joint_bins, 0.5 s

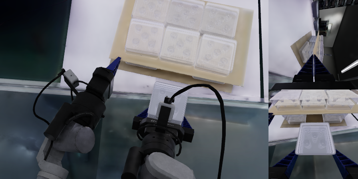R joints -26 -13 58 -101 26 84 -14, 396 -48 49, 76 -11 -65, -15 -99 0, 102. L joints -12 10 -12 -82 50 9 40, 534 102 91, 92 -30 -26, 25 -8 97, 5. Camera 132 21 1118, 29 2 -96, 8 -100 0

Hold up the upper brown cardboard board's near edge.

102 123 122 153 104 113 133 204 128 128 128 128 128 128 128 0
